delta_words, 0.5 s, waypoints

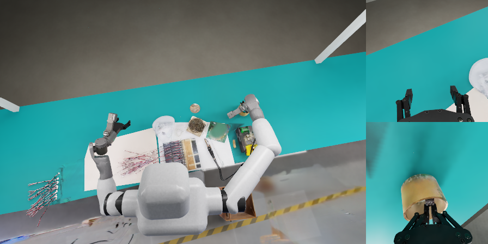R 422 1187 539, 15 93 34, -53 -22 82, 5. L -397 1084 404, 19 58 80, 97 1 -24, 72. Camera 1254, -1 94 34, 100 1 0

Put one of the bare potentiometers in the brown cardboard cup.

R right 4 down 15 away 5 close 5
